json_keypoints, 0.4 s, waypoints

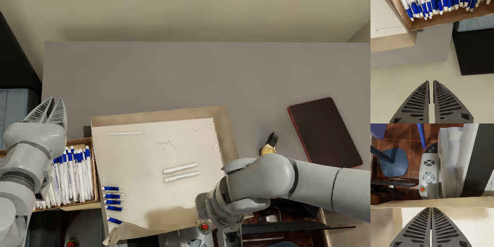R 416 -170 37, -5 -1 -100, -1 100 -1, 0. L 688 172 221, 83 -12 -54, 14 99 0, 10. Camera 372 27 881, 34 -19 -92, -14 -98 15
{"right": {"points": [422.8, -169.1, 157.3, 416.3, -179.8, 37.5, 416.1, -159.8, 37.4]}, "left": {"points": [587.7, 186.6, 286.0, 689.8, 187.2, 221.1, 685.6, 157.6, 221.2]}}

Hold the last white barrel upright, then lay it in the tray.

{"right": {"points": [448.0, -179.5, 156.6, 439.6, -216.4, 36.9, 438.2, -142.8, 36.9]}, "left": {"points": [587.7, 186.9, 285.9, 689.8, 188.2, 220.9, 685.4, 157.0, 221.0]}}
